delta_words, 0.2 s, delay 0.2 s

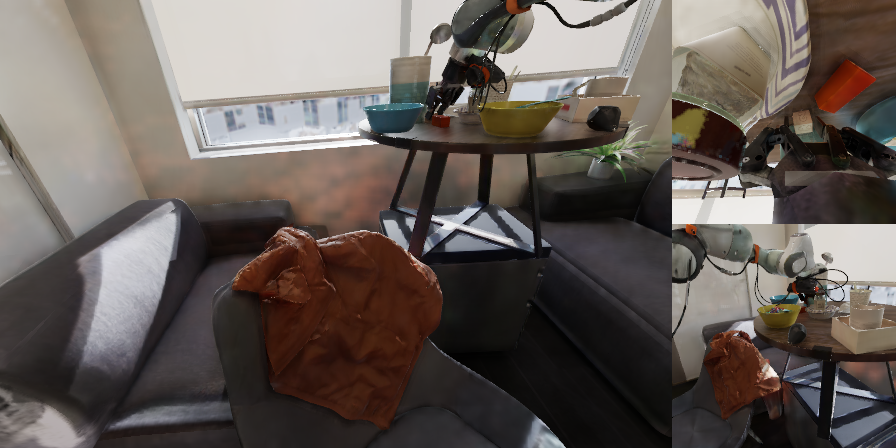R 314 124 948, -26 89 37, -84 -2 -55, 46. Camera 148, -3 47 88, 100 6 0

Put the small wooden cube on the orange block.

R left 2 up 1 ccw 1 tipright 1 close 1
